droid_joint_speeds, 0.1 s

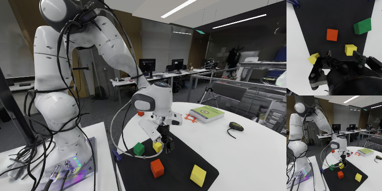R joints 29 15 -52 -144 25 153 -46, 418 -217 102, 2 -3 -100, -1 100 -3, 87. Camera 174 -492 540, 42 83 -37, 88 -46 -3

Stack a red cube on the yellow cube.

[-0.29, 0.06, 0.07, -0.04, 0.17, 0.06, -0.22, 0.00]
